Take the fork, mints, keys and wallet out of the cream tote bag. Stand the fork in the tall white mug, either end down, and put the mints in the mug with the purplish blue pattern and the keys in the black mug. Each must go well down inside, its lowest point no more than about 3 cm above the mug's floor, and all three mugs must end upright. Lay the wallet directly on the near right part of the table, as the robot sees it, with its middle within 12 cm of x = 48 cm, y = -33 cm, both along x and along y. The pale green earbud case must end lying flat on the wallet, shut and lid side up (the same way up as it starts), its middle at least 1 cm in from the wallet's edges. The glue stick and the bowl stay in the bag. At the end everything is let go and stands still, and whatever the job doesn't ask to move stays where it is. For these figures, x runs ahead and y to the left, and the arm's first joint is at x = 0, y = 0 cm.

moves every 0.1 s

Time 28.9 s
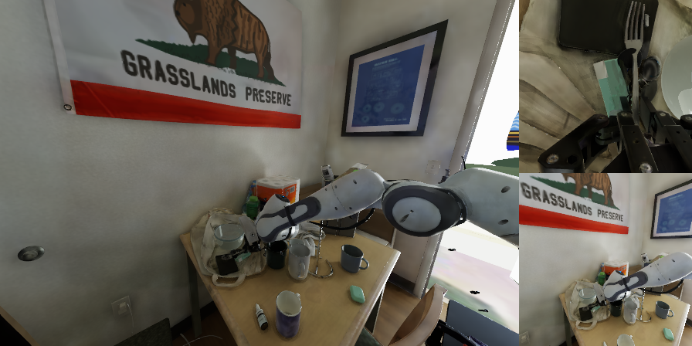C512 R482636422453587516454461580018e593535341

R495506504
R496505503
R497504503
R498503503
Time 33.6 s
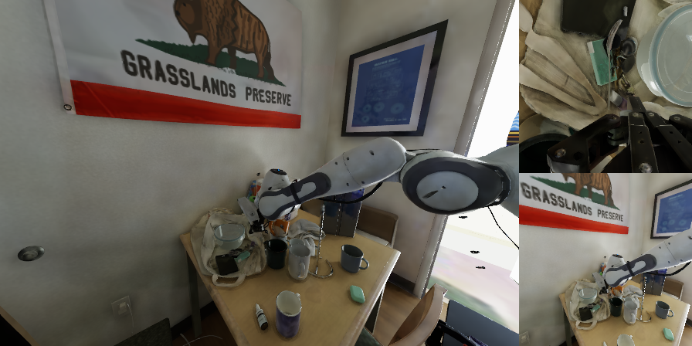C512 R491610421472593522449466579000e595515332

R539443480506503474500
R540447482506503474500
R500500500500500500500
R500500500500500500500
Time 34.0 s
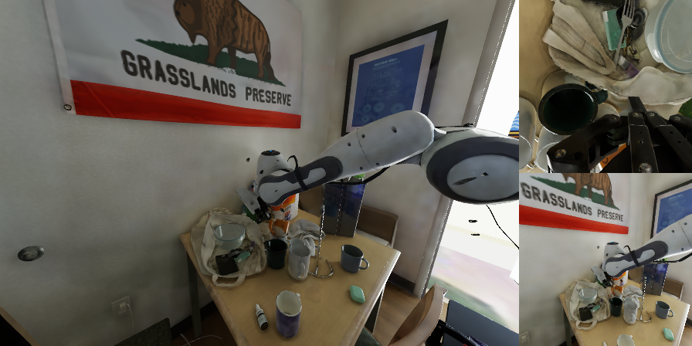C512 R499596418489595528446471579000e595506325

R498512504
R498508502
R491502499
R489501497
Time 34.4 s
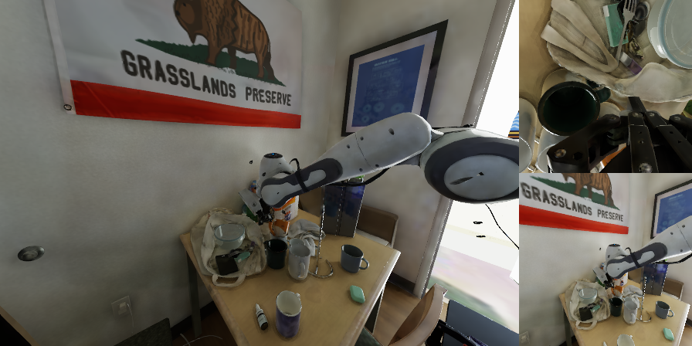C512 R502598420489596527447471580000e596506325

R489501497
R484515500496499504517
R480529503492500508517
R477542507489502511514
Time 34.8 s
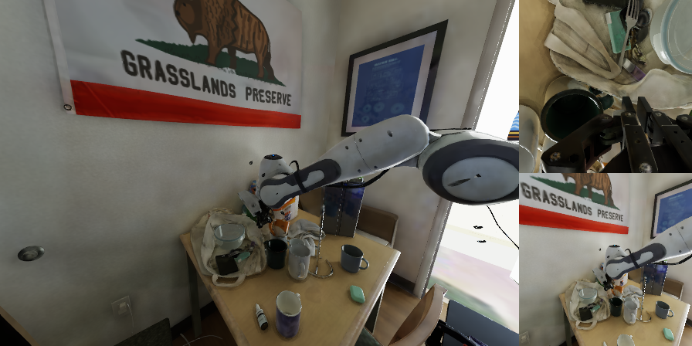C512 R500601418487596523448473581015e595508327

R475550513488503512505
R474552516488503513500
R472551516487503514500
R471549515488503514500
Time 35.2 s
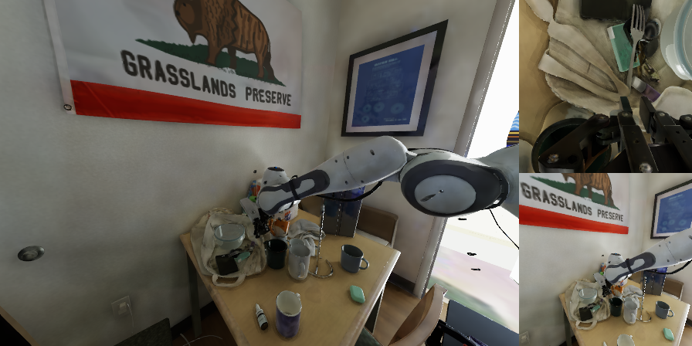C512 R496616420478597512455479587017e594518334

R472545515490503513500
R474540514492502511500
R477528511494501509500
R479523509496500507500
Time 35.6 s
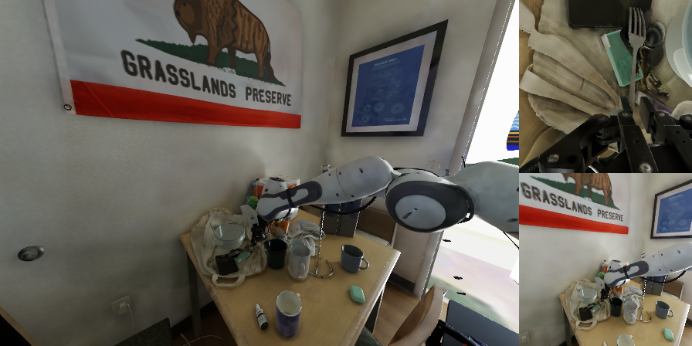C512 R493627423471596506459482589017e593530340

R482519507498500505500
R485517505498499504500
R487516503498499503500
R488514503498499503500
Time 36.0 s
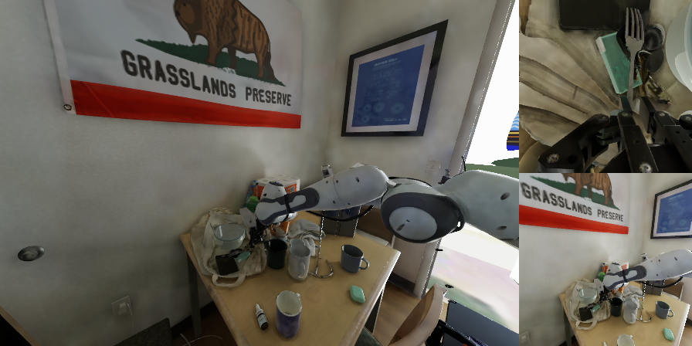C512 R490632424470595506459481589017e593537341

R490513502498499503500
R490512502497499503500
R491512501497500502500
R491512501497500502500
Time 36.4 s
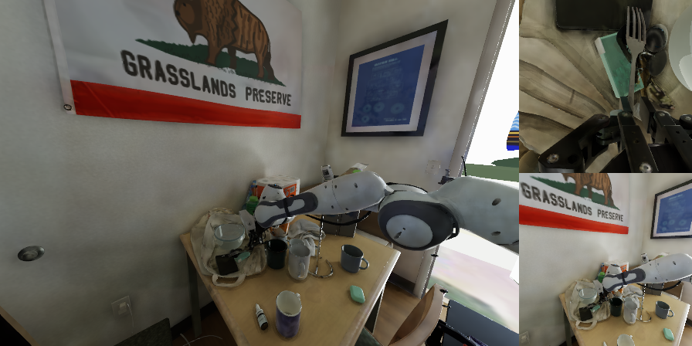C512 R489635425469595506459482589017e592541341

R492509501498500502500
R493506501498500502500
R495504500498500502500
R495502500498500502500
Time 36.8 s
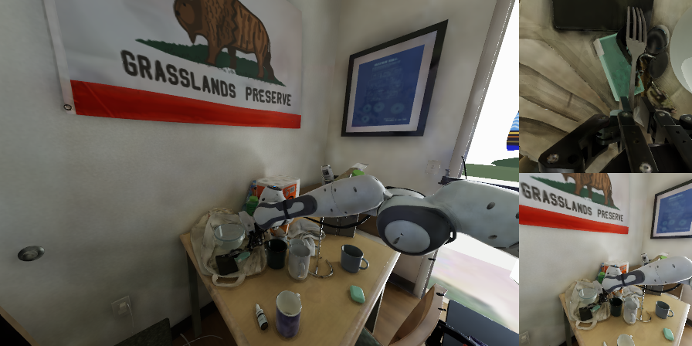C512 R488636425469595506458481589017e592544341

R496502499497500502500
R496502499497500502500
R496502500498500502500
R497501501
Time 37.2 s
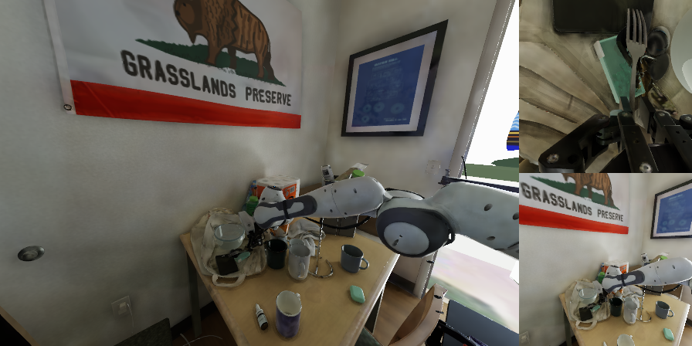C512 R488637425468595504459482590017e592546342

R498501501
R498500500
hold
hold
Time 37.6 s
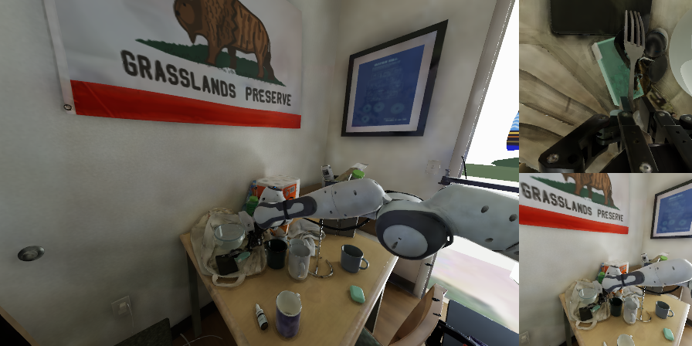C512 R487637425467594504459482590017e592547342

hold
hold
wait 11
R504501499
R507503499
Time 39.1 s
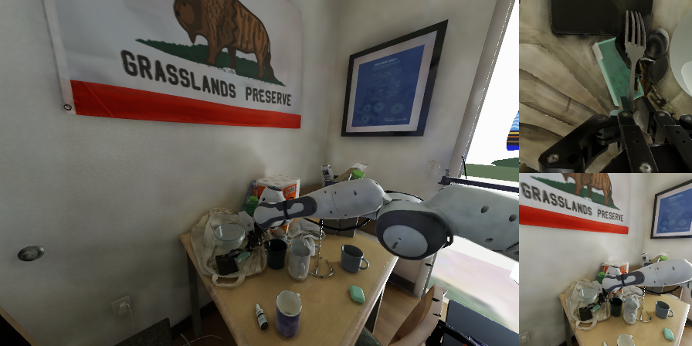C512 R487638425467594503459483589017e592547342

R508502500
R506501501
R504500502
R501500502
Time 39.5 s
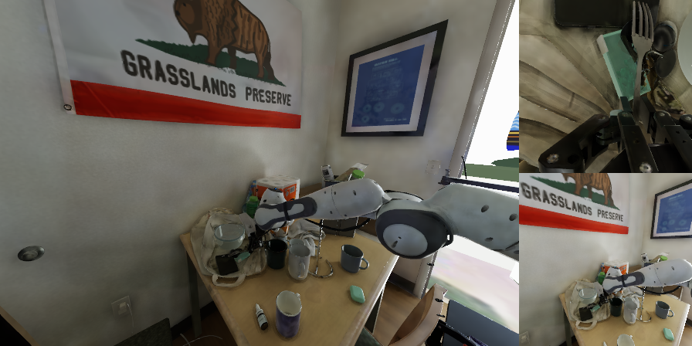C512 R489639425468595503458483589017e593547342

R499501501
hold
hold
hold
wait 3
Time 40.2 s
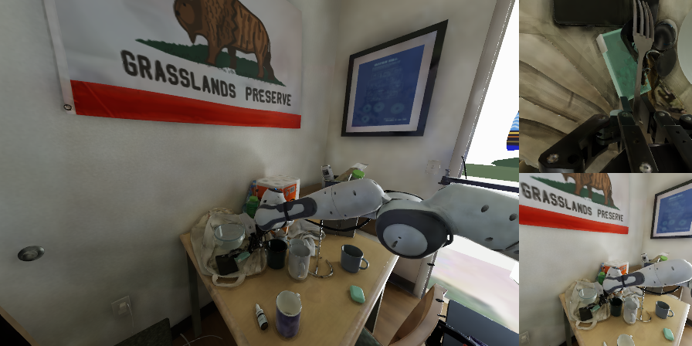C512 R489640425468595503459483589017e593547342

hold
hold
hold
hold
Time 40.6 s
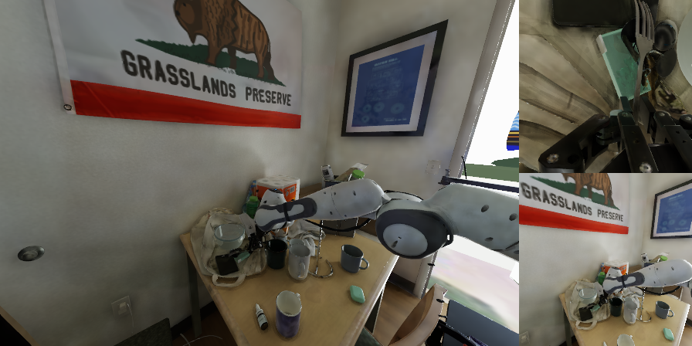C512 R489640425467594504459482589017e593547342

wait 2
R500498501
R500498502
R499498503
R499498504
R499499504
R499501504
R499504503
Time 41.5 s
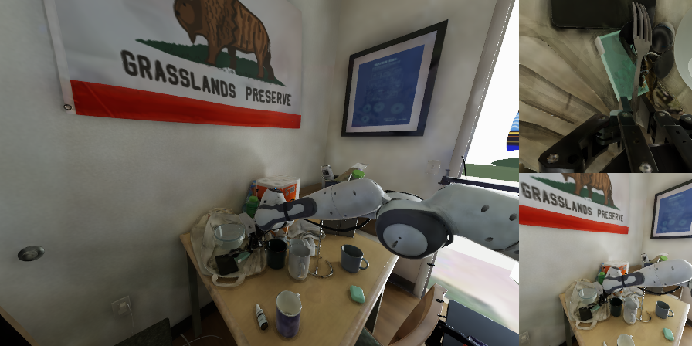C512 R488639425467594504459482589017e593547342

R500505503
R500506503
R500505503e501520501
R499504504
R499504504e501519501
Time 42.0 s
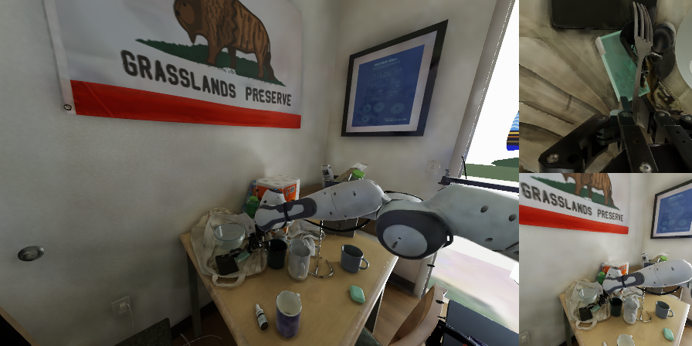C512 R488640425467594503459482589017e593548342

R500504504
R499502504
R499501503
R499500503
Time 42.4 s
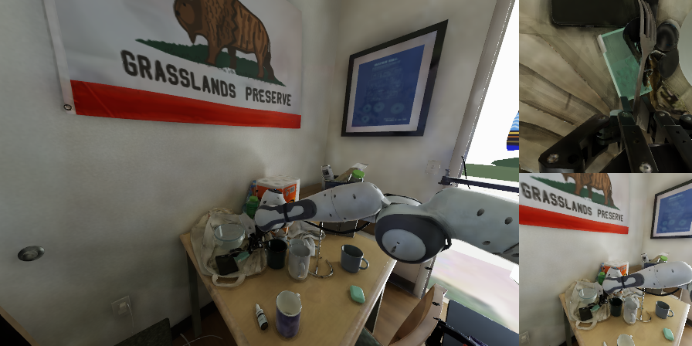C512 R488641425467595503458483589017e593550342

R499500503
R499500503
R500500502
hold
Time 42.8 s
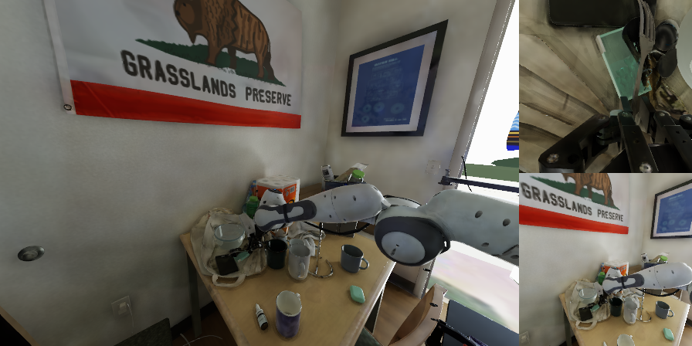C512 R488641426467594503458482589017e593551342

hold
hold
R502500499500501499483
R502499497500501499483
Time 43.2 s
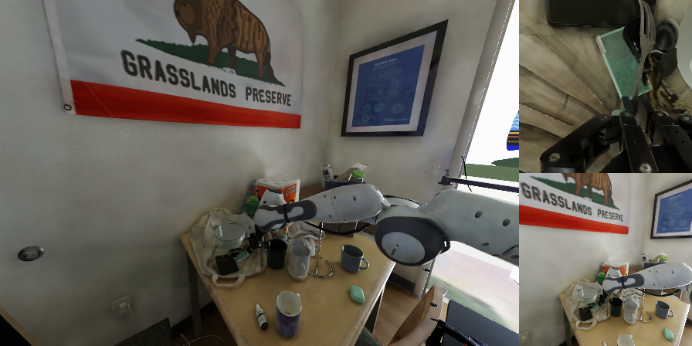C512 R488641426467594503458482589010e593551342

R502499497500501499486
R502499496500500499495
R501499495
R501499495
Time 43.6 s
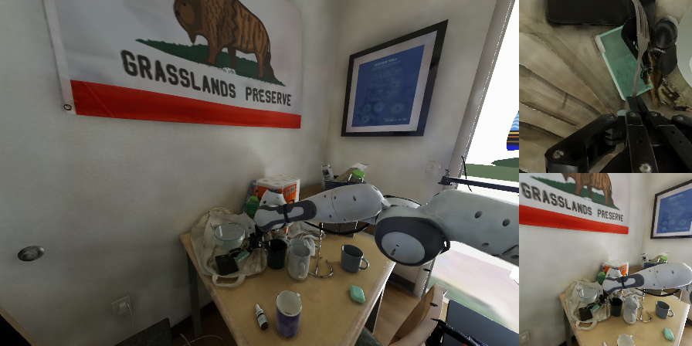C512 R488641426467594504459482589004e593551342

R501499495
R501499495
R501499495
R501499495
R501499495
R502499496
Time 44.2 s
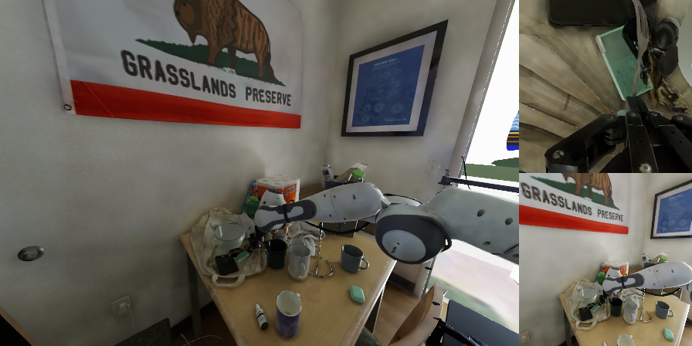C512 R488641425468595504459482589004e592550342

R502499498
hold
hold
hold
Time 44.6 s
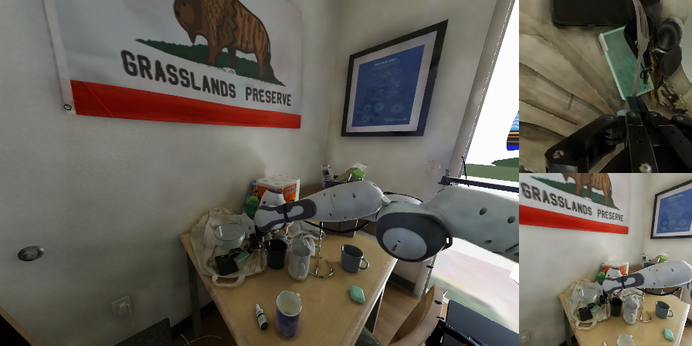C512 R488641425468595503459483589004e592548342

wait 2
R498497500502498501496
R496494499503497501496
R489492496504495501496
R483490492505494501496
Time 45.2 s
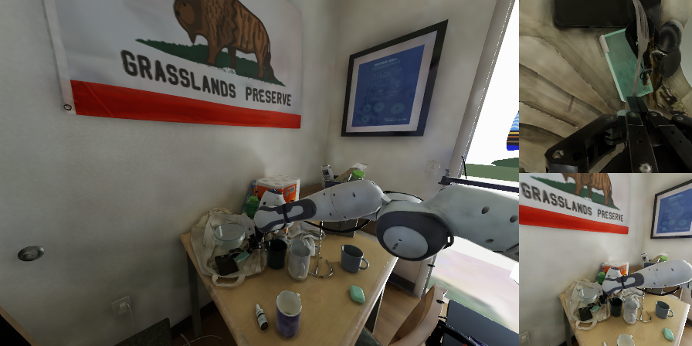C512 R487640424468594504457481588004e592547341

R482483490506494501496
R484478490506495501496
R494467490506496501496
R503457490506497501496
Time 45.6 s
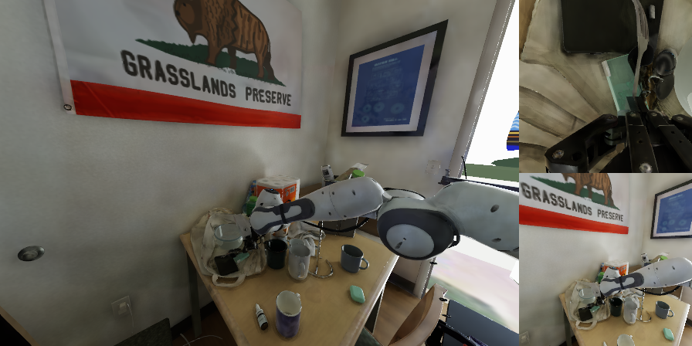C512 R482636420466594508455476586004e590542338

R515445487507499492496
R525436481507500484496
R530431476508502478496
R532429471508504475497
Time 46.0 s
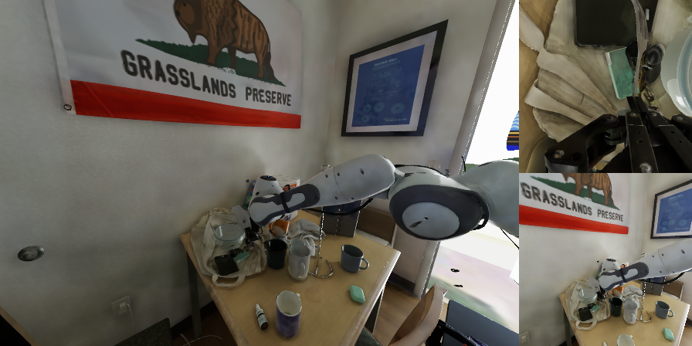C512 R487620416479597515451476584004e589526332

R533431471508505474497
R533434473509505474497
R532436476509504474497
R530438477509504475497
